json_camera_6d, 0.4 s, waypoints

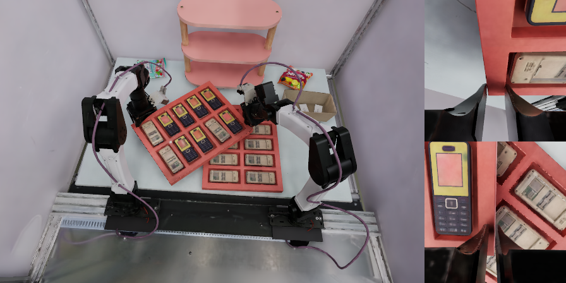R 146 -87 1013, -39 -5 92, 80 -51 32, 8. L -312 -81 1015, -5 51 86, 60 70 -39, 22. Camera 946, 2 -47 -88
{"right": {"position": [0.146, -0.087, 1.013], "rotation": [-0.449, -0.861, -0.238, 0.803, -0.506, 0.316], "gripper": 0.008}, "left": {"position": [-0.312, -0.081, 1.015], "rotation": [0.797, -0.498, 0.342, 0.603, 0.698, -0.386], "gripper": 0.022}}

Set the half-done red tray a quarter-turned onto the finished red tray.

{"right": {"position": [0.185, -0.133, 1.035], "rotation": [-0.589, -0.733, -0.340, 0.615, -0.679, 0.400], "gripper": 0.000}, "left": {"position": [-0.252, -0.026, 0.972], "rotation": [0.608, -0.655, 0.448, 0.793, 0.525, -0.309], "gripper": 0.000}}
